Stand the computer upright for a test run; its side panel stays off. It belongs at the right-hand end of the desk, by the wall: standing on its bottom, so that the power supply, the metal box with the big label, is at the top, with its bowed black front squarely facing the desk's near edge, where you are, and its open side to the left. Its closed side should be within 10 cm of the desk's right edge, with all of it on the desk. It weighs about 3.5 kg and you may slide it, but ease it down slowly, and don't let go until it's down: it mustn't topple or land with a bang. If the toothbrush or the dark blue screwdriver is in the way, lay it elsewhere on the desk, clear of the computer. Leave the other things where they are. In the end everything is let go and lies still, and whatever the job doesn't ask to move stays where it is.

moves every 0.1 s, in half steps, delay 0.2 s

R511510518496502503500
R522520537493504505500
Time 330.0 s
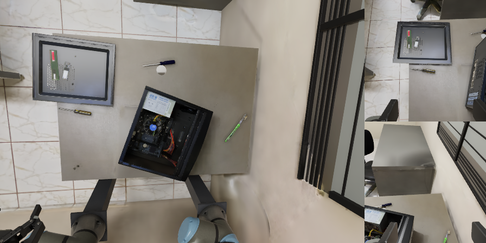C604 R566594144523554581597488481087 L419635179505588547600499493087

R539540565487506508500
R547552577485508509500
R557566588484510511500
R559570588482510511500
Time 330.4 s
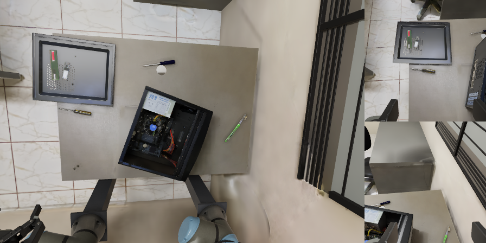C604 R570599151523559577597490479087 L419635179505588547600499493087

R561578585482510513500
R558582584482510511500
R559588577482510511500
R559592573480510511500
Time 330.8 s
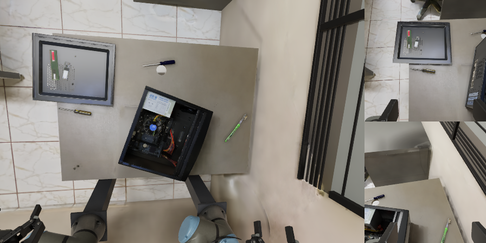C604 R581612167523569569596494474087 L419635179505588547600499493087

R558596567480510513500
R557600564482512513500
R556604558482512511500
R555608554482512511500
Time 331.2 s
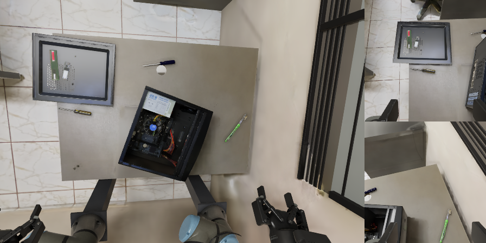C604 R591628180522578558595498468087 L419635179505588547600499493087

R552610546482510511500
R552612542482510511500
R548616535482510511500
R548618533480512511500
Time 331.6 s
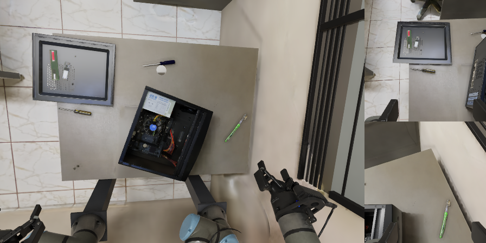C604 R601648190519586547592500462087 L419635179505588547600499493087

R544622523480512511500
R542624521480512511500
R536626512482512511500
R536626508482512511500
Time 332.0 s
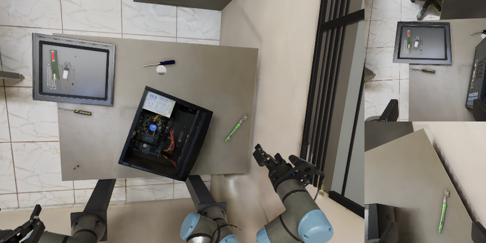C604 R609669195516592535590501455087 L419635179505588547600499493087

R533628501482512511500
R530628497480512511500
R525628490480512511500
R522628486480510511500
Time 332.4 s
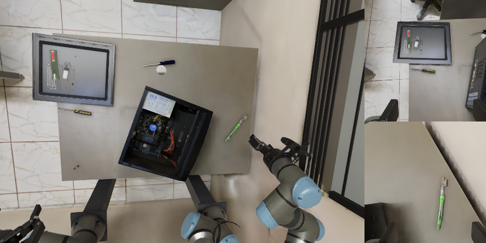C604 R615692196511597523586502449087 L419635179505588547600499493087

R519628479482510511500
R516628475480512511500
R510610472483510509500
R506594473485510509500
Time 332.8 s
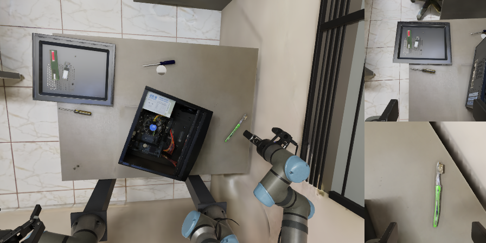C604 R619715194505599510582501443087 L419635179505588547600499493087

R503564479491506506500
R503548483491506506500
R501522492
R501512496
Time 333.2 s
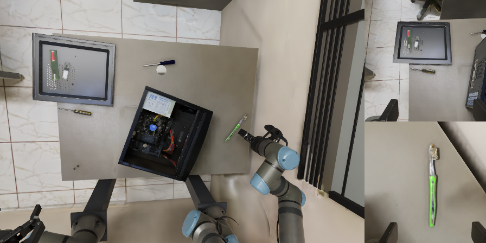C604 R620730190501600501579500439087 L419635179505588547600499493087

hold
hold
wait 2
R502520502500500500460
R502542502500500500460
